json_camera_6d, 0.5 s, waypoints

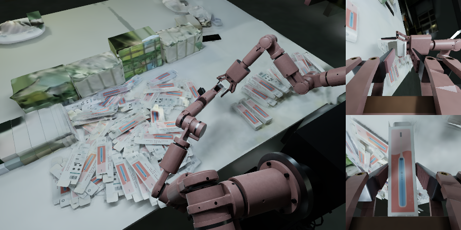R 247 -127 1192, -48 58 65, 68 72 -14, 50. L 212 -121 1052, 55 -43 72, 46 -56 -69, 35. Camera 962, 0 -64 -77
{"right": {"position": [0.247, -0.127, 1.192], "rotation": [0.552, -0.375, 0.745, 0.679, 0.721, -0.140], "gripper": 0.050}, "left": {"position": [0.212, -0.121, 1.052], "rotation": [-0.699, -0.706, 0.114, 0.456, -0.563, -0.689], "gripper": 0.035}}

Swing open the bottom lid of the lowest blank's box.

{"right": {"position": [0.245, -0.129, 1.190], "rotation": [0.547, -0.377, 0.747, 0.678, 0.723, -0.132], "gripper": 0.037}, "left": {"position": [0.210, -0.120, 1.048], "rotation": [-0.693, -0.712, 0.113, 0.534, -0.612, -0.583], "gripper": 0.046}}
